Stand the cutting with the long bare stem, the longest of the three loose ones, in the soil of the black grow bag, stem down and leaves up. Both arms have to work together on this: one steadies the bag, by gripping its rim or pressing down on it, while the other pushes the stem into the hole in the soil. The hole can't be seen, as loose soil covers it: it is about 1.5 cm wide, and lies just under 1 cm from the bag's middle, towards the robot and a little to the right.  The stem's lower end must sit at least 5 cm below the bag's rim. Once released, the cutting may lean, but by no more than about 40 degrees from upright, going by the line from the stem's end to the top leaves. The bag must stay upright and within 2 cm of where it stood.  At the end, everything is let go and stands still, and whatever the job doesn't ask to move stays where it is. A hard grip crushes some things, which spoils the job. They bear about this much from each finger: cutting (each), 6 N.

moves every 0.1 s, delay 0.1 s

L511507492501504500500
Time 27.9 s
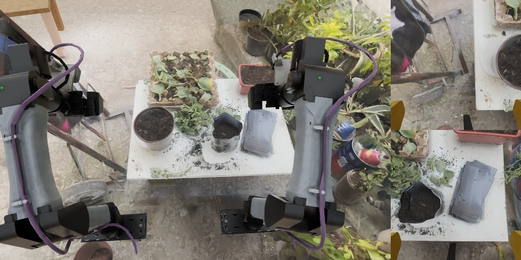C561 R555633347496587549600502505094 L421632341501587549600498502093

L522514485502508500500
L531518478504511501500
L526506485507509501500
L524504488509509501500
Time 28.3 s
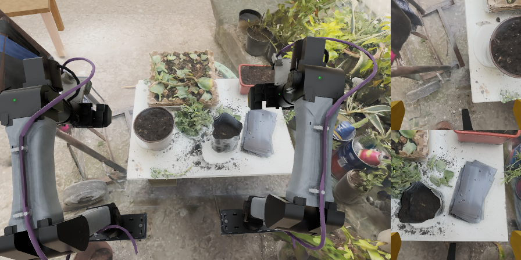C561 R555633347496587549600502505094 L427639335505589546600497495093

L525508490509510501500
L531516486507512501500
L523509490507509501500
L522507491508508500500
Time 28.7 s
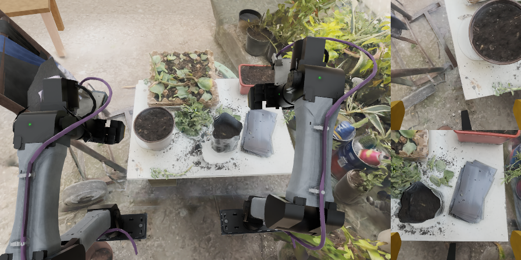C561 R555633347496587549600502505094 L436644329511587548598498482093

L524510491509509500500
L531517487508512500500
L522510491508508500500
L521509494508507500491
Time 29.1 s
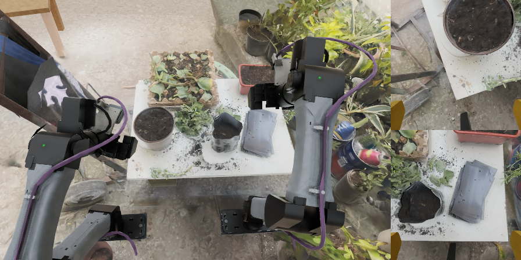C561 R555633347496587549600502505094 L445650323517585550595499469093

L524511494509508500491
L531517490509512500495
L522510494508508499500
L520509497509507498489
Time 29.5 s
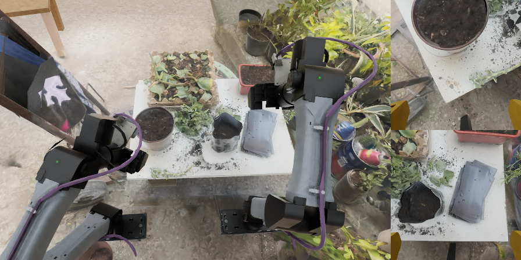C561 R555633347496587549600502505094 L452656318522584550590501457085

L523511498510508498489
L529517494509512499494
L532518494509513499488
L532517497511513497488
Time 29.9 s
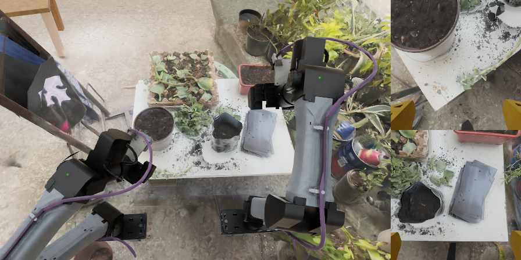C561 R555633347496587549600502505094 L461664313530581549582505443071

L528513500511511496494
L529514502511512496489
L532514503512515496489
L528510503511513496494
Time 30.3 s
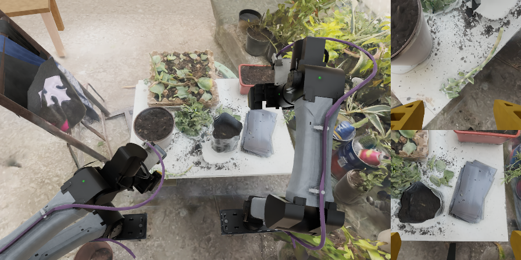C561 R555633347496587549600502505094 L469673310537580548572508431055

L528510505511516496488
L529508507512517495488
L528509505511517496494
L528509504509515496494
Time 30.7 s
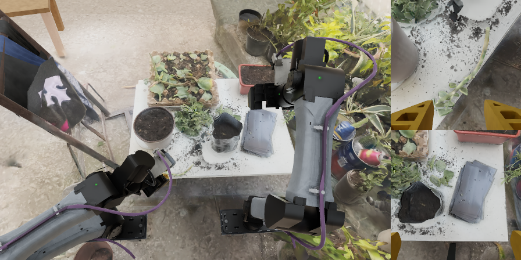C561 R555633347496587549600502505094 L474680311543577547562513423041

L527506504507512495494
L524504505506510495500
L522502504505509495500
L520500503504508495500
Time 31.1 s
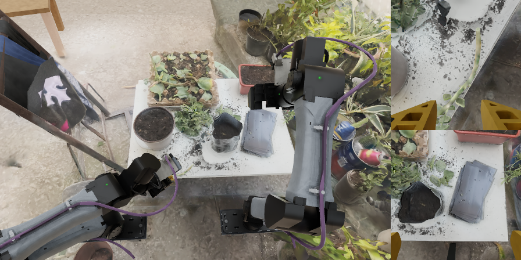C561 R555633347496587549600502505094 L478685312547575546555516418035

L518500502504507495500
L517500501503507496500
L516501500503507496500
L516501500503507496500
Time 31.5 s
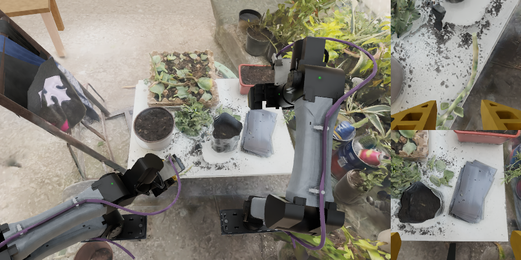C561 R555633347496587549600502505094 L481687313549574546553517417035

L514500500503506496500
L512497500503505496500
L511495499502505496500
L510495499502504496500
